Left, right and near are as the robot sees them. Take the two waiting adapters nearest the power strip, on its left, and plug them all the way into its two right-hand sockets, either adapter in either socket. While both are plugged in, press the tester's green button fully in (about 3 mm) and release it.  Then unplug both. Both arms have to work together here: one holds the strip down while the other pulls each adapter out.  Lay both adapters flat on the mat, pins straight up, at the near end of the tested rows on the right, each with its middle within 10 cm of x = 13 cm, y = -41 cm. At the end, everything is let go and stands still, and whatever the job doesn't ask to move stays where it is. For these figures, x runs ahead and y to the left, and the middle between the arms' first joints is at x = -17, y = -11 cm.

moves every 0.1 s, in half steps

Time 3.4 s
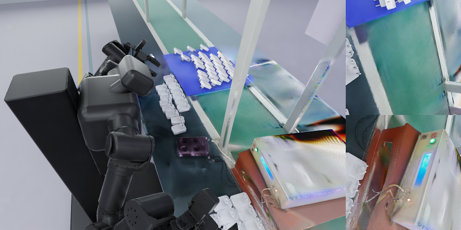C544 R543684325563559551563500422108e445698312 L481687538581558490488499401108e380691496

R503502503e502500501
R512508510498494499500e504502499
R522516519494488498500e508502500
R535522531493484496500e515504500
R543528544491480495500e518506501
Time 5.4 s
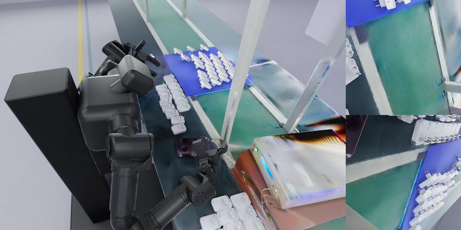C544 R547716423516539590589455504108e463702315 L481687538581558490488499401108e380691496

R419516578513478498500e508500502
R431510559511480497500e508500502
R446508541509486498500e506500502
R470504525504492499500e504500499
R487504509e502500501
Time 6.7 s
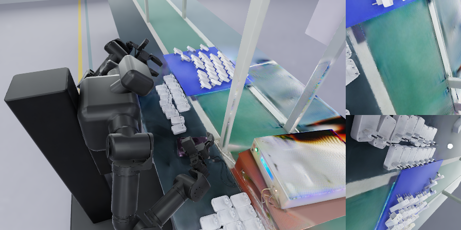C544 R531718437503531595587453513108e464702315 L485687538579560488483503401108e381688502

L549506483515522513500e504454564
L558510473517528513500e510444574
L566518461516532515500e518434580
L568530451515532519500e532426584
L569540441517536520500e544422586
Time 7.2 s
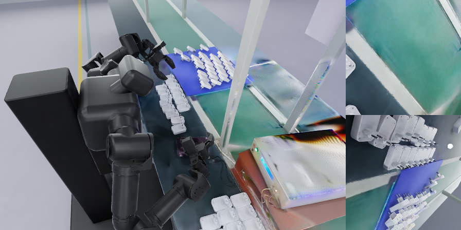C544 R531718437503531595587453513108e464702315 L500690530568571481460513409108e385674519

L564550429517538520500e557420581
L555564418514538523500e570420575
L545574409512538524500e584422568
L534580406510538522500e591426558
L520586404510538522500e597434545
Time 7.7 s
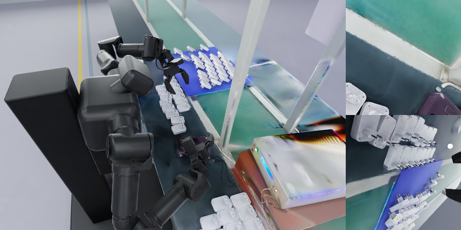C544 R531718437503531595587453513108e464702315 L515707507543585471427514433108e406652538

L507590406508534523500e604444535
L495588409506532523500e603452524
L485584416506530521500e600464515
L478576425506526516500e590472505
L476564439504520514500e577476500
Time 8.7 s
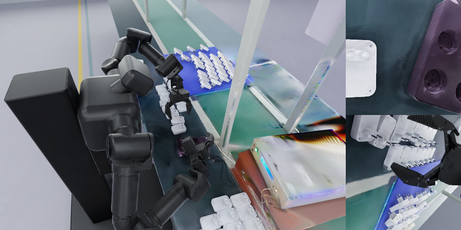C544 R531718437503531595587453513108e464702315 L510734479513594468407500462108e440639543

hold
hold
hold
L507506492500502500460
L511512484500502500460
L508518481500502500460
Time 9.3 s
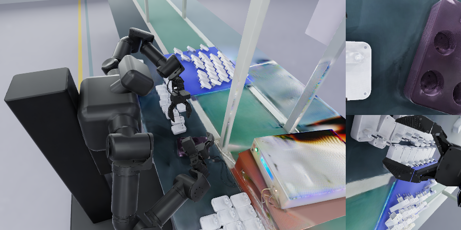C544 R531718437503531595587453513108e464702315 L512736477513594468407500463079e443639542

L506522487500500500460
L502528492499500502460
L501528496499500502471
L499526498500500500484
L496524499500500500494
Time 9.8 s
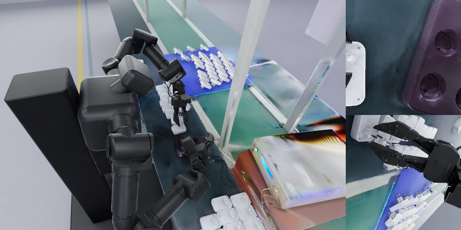C544 R531718437503531595587453513108e464702315 L513741475513594468407500463034e447640542

L496514499502500501466
L498506501502500501467
L498502499499500502478
L498500499499500502487
L498500499500500500487
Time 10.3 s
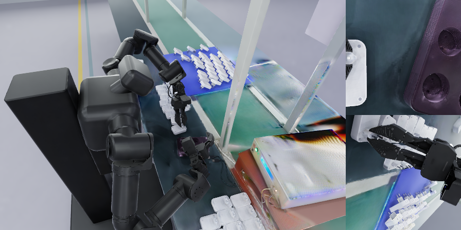C544 R531718437503531595587453513108e464702315 L512743475513594468407500463014e448640542

L498500499500502500487
L500488500
R500498500 L500476500
L502468501
L502468501
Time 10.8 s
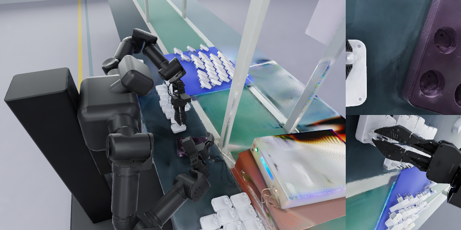C544 R531718436503531595587453513108e464702315 L512739475512594468407500463014e446639542

R500498500 L502468499
R500496500 L504466499
L504474501
R499494502502500494500 L504474499493494502490
R499490502503498490500 L504472495488490507490
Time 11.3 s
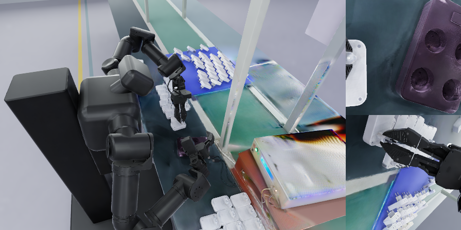C544 R531717437503530595586450513108e465702315 L511732474511593465408496461014e444638542

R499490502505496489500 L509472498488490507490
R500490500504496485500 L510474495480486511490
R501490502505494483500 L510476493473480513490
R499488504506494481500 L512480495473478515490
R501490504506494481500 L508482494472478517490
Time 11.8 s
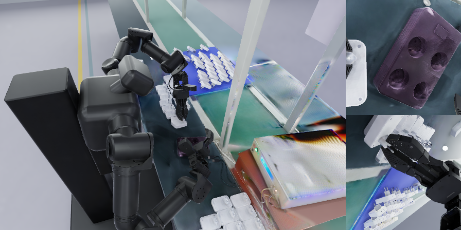C544 R531714437503525597578438514108e466702316 L513726472507586450415478451014e442639543

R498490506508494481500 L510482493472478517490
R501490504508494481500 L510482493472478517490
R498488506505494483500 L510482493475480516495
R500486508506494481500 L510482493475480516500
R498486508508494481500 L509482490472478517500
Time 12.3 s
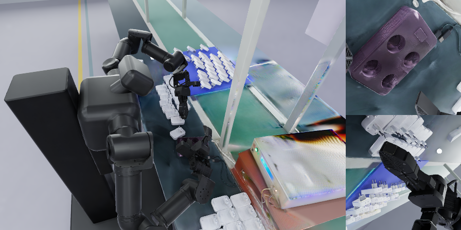C544 R530710439501519598563424514108e470703317 L515720468506570429433450445000e441641543

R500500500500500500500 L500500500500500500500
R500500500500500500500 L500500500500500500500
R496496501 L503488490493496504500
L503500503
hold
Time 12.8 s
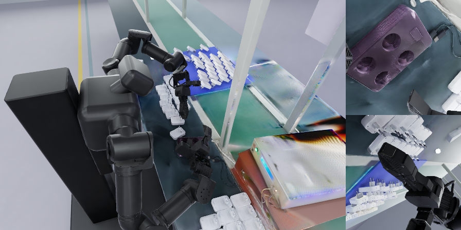C544 R530710439501518598562423514108e470703317 L516720468507568427435448445000e441641543

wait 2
L493508504510504495540
L485518510522508488540
L486510504517506490540
L487508502517506492529
L487514509522506490517
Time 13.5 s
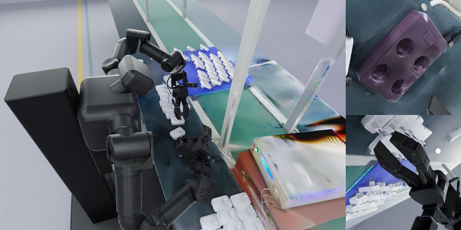C544 R530710439501518598562423514108e470703317 L512724470508578438429462441049e439641543

L488510505519506491509
L488508505517506490500
L490508505517506490500
L488508505515506492500
L491508504512506493500
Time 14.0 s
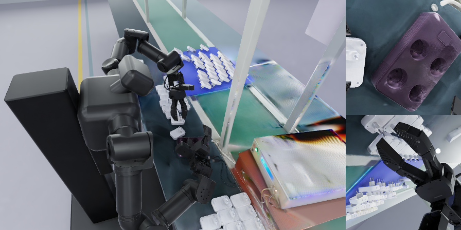C544 R530710439501518598562423514108e470703317 L509726471512586450423476441054e436640543

L493508504512504493500
L493508504512504493500
L493506504512504495500
L494506505510504495500
L495504503510504495500
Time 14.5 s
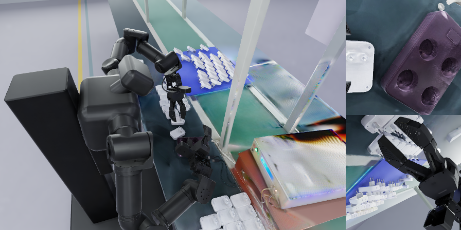C544 R530710439501518598562423514108e470703317 L508729473514590459420486441054e436640543

L495504503507502496500
L496502501505502497500
L497504503507502496500
L498504506507502496500
L497502503505502497500
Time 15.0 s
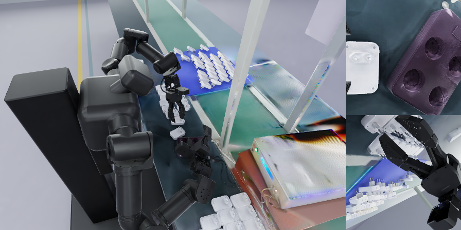C544 R530710439501518598562423514108e470703317 L506730473516592463419491442054e436640543

L497502503505502497500
L497504503507502496500
L499504504507502496500
L498502501505502497500
L498502501505502497500
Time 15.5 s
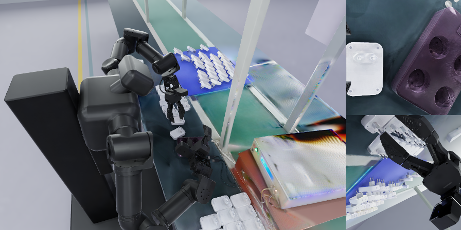C544 R530710439501518598562423514108e470703317 L506730474517593467418495443054e436640543

L497504503507502496500
L497504503507502496500
L498502501505502497500
L499502502
hold
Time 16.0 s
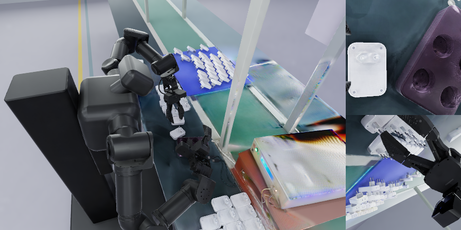C544 R530710439501518598562423514108e470703317 L505731474519594471417499444054e436640543

hold
hold
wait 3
L507504492502500499478
L511508482500500500478
L511510478499500502483
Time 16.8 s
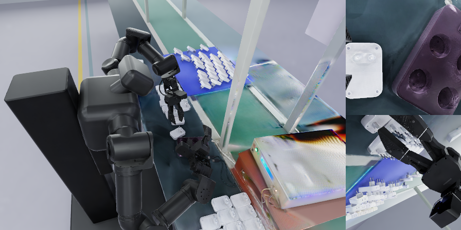C544 R530710439501518598562423514108e470703317 L506732472519594472417500444036e440639543

L511508484500498500493
L508508486
L506512485
L506514485
L506512487
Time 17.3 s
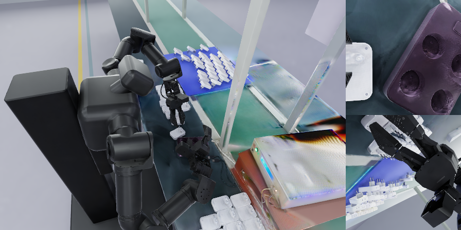C544 R530710439501518598562423514108e470703317 L508735469520594472418501443033e446639542

L505512489499498502500
L504506493
L503506497
L501510496
L501512496
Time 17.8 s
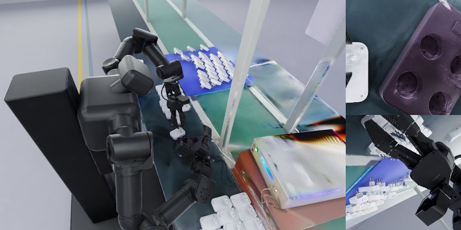C544 R530710439501518598562423514108e470703317 L509737468520594472418500443033e448639541

L499512496
L501512498
L501512498
L501510498
L499508498
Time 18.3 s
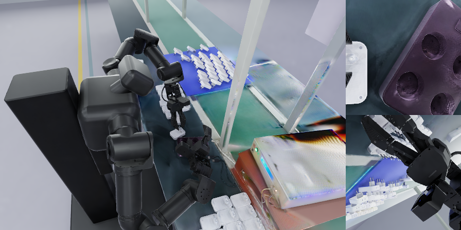C544 R530710439501518598562423514108e470703317 L510739467519594472418500443033e450640541

L499508498
L501508498
L501508498
L501504498
L499504498
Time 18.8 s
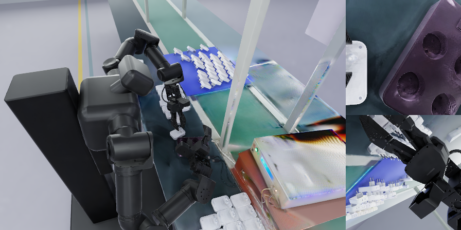C544 R530710439501518598562423514108e470703317 L510740467519594472418500443033e450640541

L501506498
L499508498
L500508500
L500508500
L498508499
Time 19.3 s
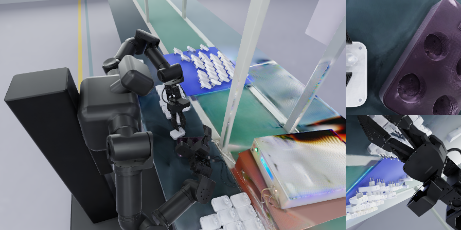C544 R530710439501518598562423514108e470703317 L510742467520594472418500443033e450641541

L497508497
L499506498498500499468
L501502498498500499468
L496502499499498502478
L496502499499500502487
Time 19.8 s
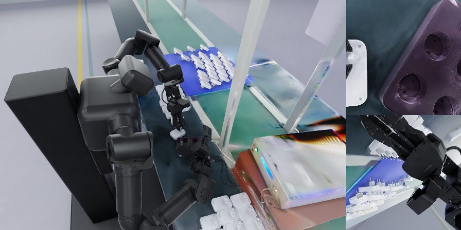C544 R530710439501518598562423514108e470703317 L510743467520594472418500443014e450641541

L498502499499500502487
L498502499499500502487
hold
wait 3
L498488499
L498476499
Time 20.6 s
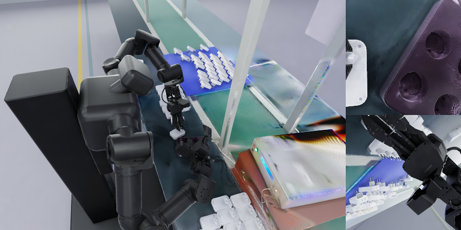C544 R530710439501518598562423514108e470703317 L509742467519594472418499443014e450641541

R500498500 L502468499
L506466500
L504466499
R500498500 L504466499
L504474499
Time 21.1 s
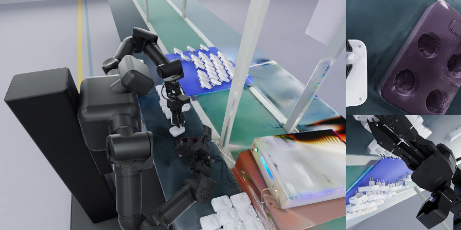C544 R530709439501518598562423514108e470703317 L509735467519594472418499443014e448638541

R500494500501498496500 L505474497492496500490
R500490500502498494500 L506470495486492504490
R502490501502498492500 L509468496484490506490
R501490502503498490500 L513470498477486508490
R501490502503496488500 L513474498471480512490
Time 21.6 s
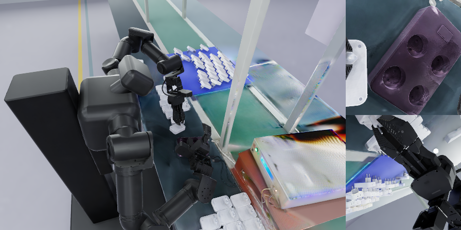C544 R530707439499516599557419513108e472703318 L510728466515590459424484437014e443639542

R499488502506496487500 L516476496469478514490
R501490504506496487500 L514478496469480512490
R500492506504496487500 L514478496469480512490
R500490506504496487500 L512478493469480514490
R498488506506496487500 L514478494469480514490
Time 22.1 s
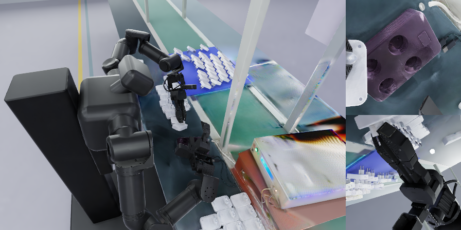C544 R530705440497512599546412512108e475703319 L513722463514577437439457433014e438641543

R498490506506496487500 L514480496469480514490
R500490508506496487500 L514480496469480514490
R500490508506496487500 L514480494468480516490
R498490508504496487500 L514478494468482516490
R498490508504496487500 L516478494469482514490
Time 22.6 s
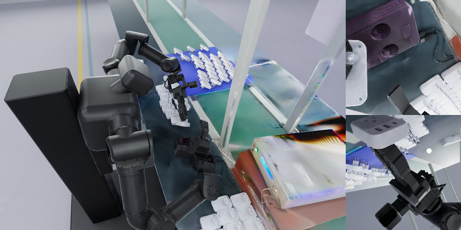C544 R529702442495508600534406510108e478704322 L516716461517558420458431441014e436644543

R500488508506496487500 L517480492469480514490
R500490508506496487500 L515480492469480514490
R500490508506496487500 L514480494469480514490
R500490508505496489500 L514480494471482514490
R501492504502498492500 L507490498481488509490
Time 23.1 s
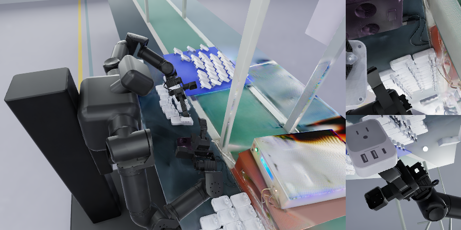C544 R529700444492505600524403507108e481705325 L519711459525537411476413457014e435646543

R501492504502498492500 L507490498483490508490
R499492504503496490500 L510484495479488508490
R501492504505496491500 L512486495481488509490
R501494504504498493500 L507488496481488509490
R500494506502498492500 L507486496481490507490
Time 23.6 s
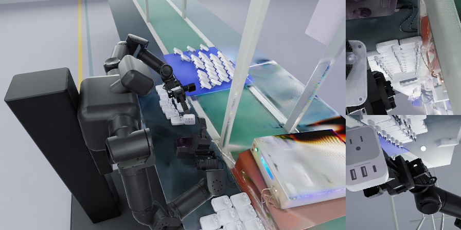C544 R528699445489503599516401505108e483705327 L522707458532524408487405471014e435648543

R499492504502498492500 L507490496483490508490
R501492504504498495500 L509490496486490506490
R501496502 L503494497493496504490
R501496502501500496500 L501492496493496504490
R498496501 L505488497488494505490
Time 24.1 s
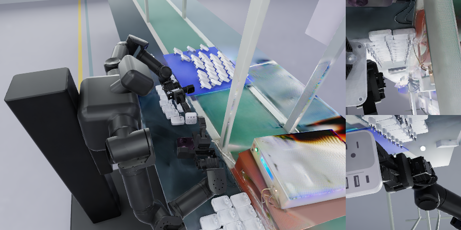C544 R528698445489502599513401504108e484705328 L523705457537517409493403479014e435649543

R497494503504498495500 L505490497488494505490
R499496504504498495500 L505492497491494504490
R501496502 L505492497491494504490
R502494501501500496500 L503492497491496504490
R499496502 L502494499493496502490
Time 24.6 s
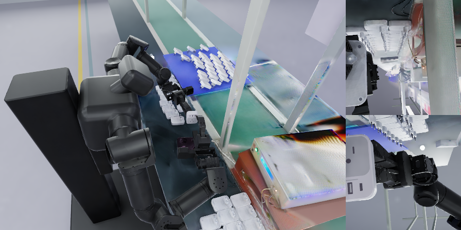C544 R528698446488502599509400503108e485705329 L524704456541511409497401487014e434650543

R499494502501498496500 L502494499493496502490
R499496502 L502492499491496502490
R499498502503498497500 L502492499493496502490
R498498501 L503494497493496504490
R501496502 L503494497493496504490
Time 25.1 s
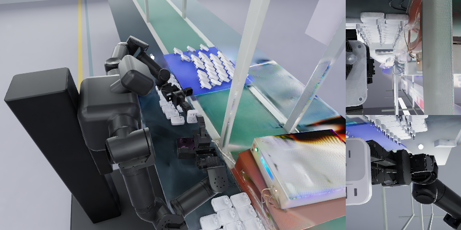C544 R528697446486501599507400501108e486705330 L525702456544506410500400493014e434650543

R501496502501500496500 L502494499493496502490
R499496502 L502492499493496502490
R499496502 L502492499493496502490
R499496502501498496500 L502492499493496502490
R499496502 L502494499493496504490
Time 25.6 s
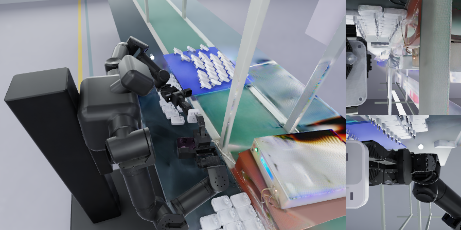C544 R528696446486500599504400501108e486705331 L525701456546503411503400499014e434651543

L502496499495496503490
L502496499
hold
hold
hold
R497498512
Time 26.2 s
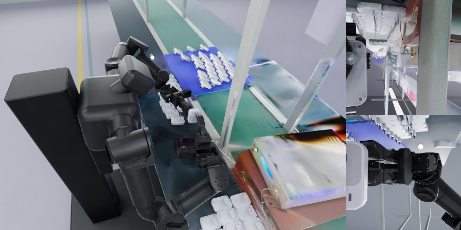C544 R528696446486500599504400501108e486705331 L525701455548502412504400500014e434651543

R495498524502500501500
R495500526
R497500526501498502500
R497500526
R497500524
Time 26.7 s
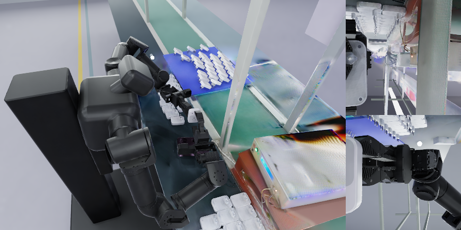C544 R527696453485499599505400500108e487707336 L525701455548501412504400501014e434651543

R497500518
R498500514
R498502508499500502463
R499502504499500502463
R499500502500500500468
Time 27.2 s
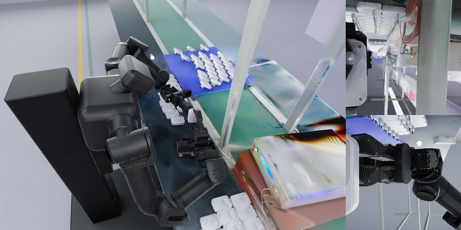C544 R526696455485499599505400500089e487707337 L525701455548501412504400500014e434651543

R500500500500500500482
R500502500500500500490
R500500500500500500490
R500500500500500500490
L500500500500500500540
L500500500500500500540
L500500500500502500536
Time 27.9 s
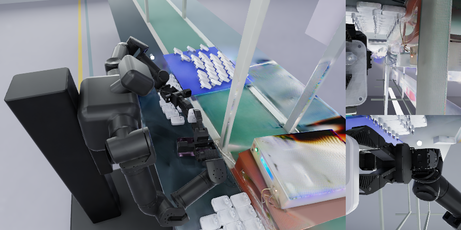C544 R526696455485499599505400500082e487707337 L525701455548501412504400500037e434651543

L500500500500500500518
L499500502500500500506
hold
hold
hold
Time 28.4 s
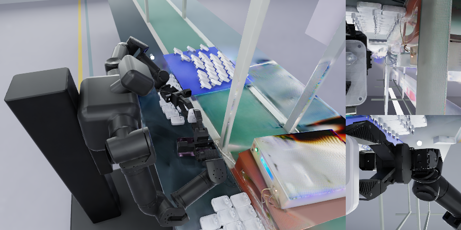C544 R526696455485499599505400500082e487707337 L525701456548501412504400500054e434651543

hold
R502502494498500499490 L497502512501502498500
R503506488496500501490 L496504522
R503506484494500500490 L497506530503502497500
R502506486494500498490 L495506530
R502506486494500498490 L495506530505502497500
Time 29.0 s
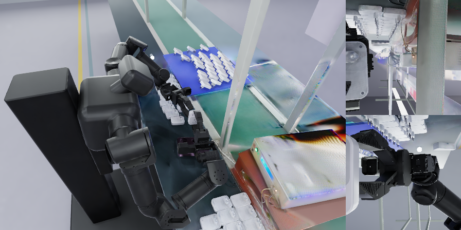C544 R527697453485502599505400503082e488706335 L524702461546501411502400500054e433650543

R502504486 L495506526
R504506487486502498490 L497506524511510491500
R504510487476502497490 L495510524522518483500
R500508485472500496490 L500508527525520480500
R500510487472500496490 L497508526525522480500
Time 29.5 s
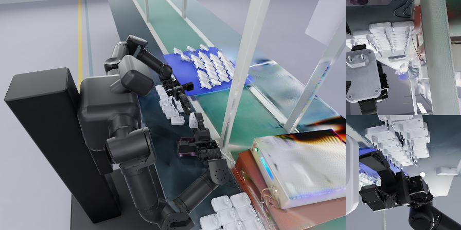C544 R528700449486521597504403522082e490703328 L521705467534511406489402484054e435649543

R501508488474500495490 L497510524525522480500
R501510488474500497490 L497510524523522480500
R501510488472500496490 L497512524524522482500
R501510488473500494490 L498514522524520482500
R501508488474500495490 L496512522523520480500
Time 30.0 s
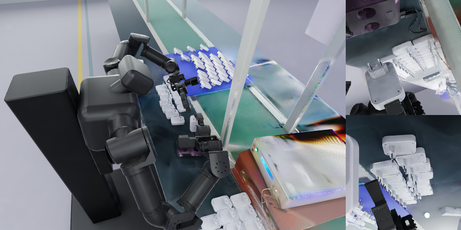C544 R529704446488546588501411546082e495698324 L519709473517528406468411468054e440646543

R503510488474500497490 L496514522523522480500
R503512488474500497490 L498514522525522480500
R503512490474500495490 L496514522525522480500
R502504494484498497490 L499504512512512489500
R499504496484498497490 L499506510512512489500
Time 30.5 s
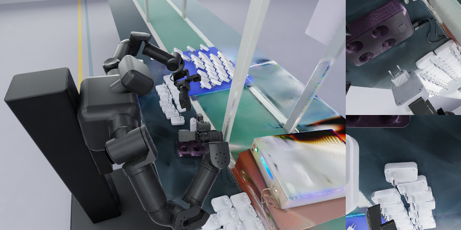C544 R529708443489563577499423564082e501695324 L518713479507543410449424460054e442644543

R505514489476500497490 L493516517520518483500
R501504496487500496490 L497506510514512487500
R503504497487500496490 L495506509514514489500
R503514490478500498490 L493516517520520483500
R501504496486500498490 L497508510512512487500
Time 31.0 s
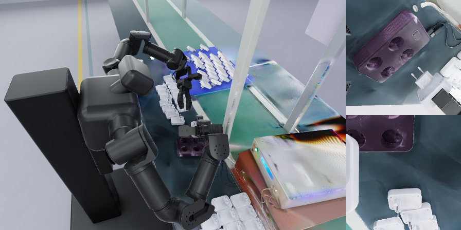C544 R530711441491576564498435576082e506693327 L516716483501556417434438457054e442643543

R500504500486500498490 L495510509514512489500
R502514494476500497490 L492518519521518485500
R501504498485500496490e529476502 L495508509512514489500
R501504498487500496490e532470499 L493508508512514489500
R505516489476500495490 L491518516520520483500
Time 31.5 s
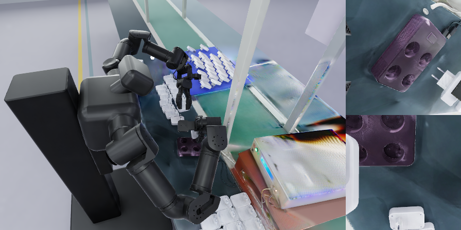C544 R531714439493586550497449586082e511689329 L515720487497568427422453459054e441642543

R501508496484498497490 L495510509512514489500
R502506501486500498490e531472509 L493510508514512489500
R504514493476502497490e540462512 L491518518521518485500
R504508493482500497490 L495508509512514489500
R503508497484498497490 L495508509512514489500
